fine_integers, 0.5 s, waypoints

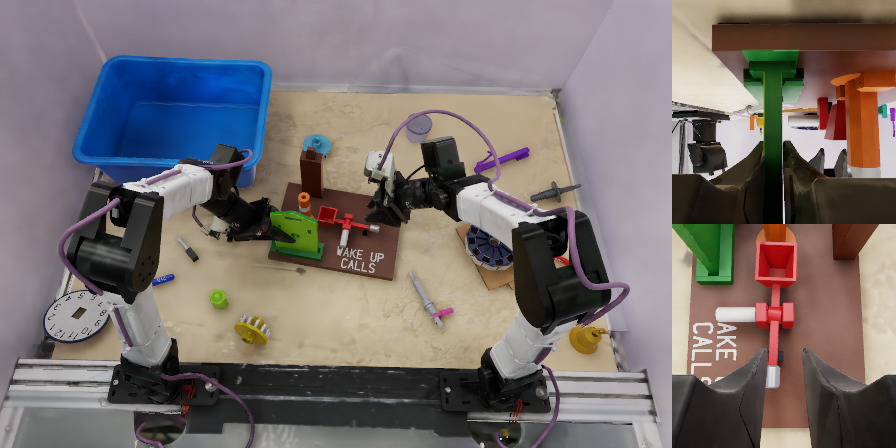R 338 -74 100, 15 84 -52, 99 -17 2, 25. L 288 93 70, -10 -60 -79, 99 -17 0, 10. Camera -158 -1 963, 47 0 -88, 2 -100 2
33769,-7445,10016,-17516,-14912,-10013,2490,28846,9334,6971,20153,16991,-6847,1003

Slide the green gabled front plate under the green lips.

33778,-7428,10024,-17518,-14920,-10015,2506,28771,8968,6957,20141,17004,-6827,3516
